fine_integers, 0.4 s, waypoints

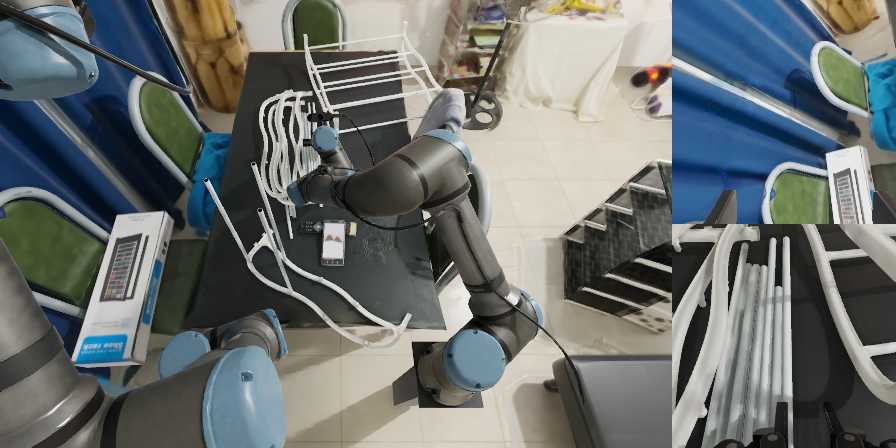R 810 42 40, 70 8 -71, 10 -99 -1, 24. L 349 386 742, 54 53 -65, 1 -78 -62, 88. Camera -117 -17 972, 52 0 -86, 0 -100 0
81029,4218,3953,-28640,-1449,-11685,2424,34872,38638,74154,-23788,2323,-7084,8759

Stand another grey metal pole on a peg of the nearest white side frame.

81212,4077,3945,-28632,-1465,-11827,2449,34860,38648,74152,-23793,2302,-7105,8760
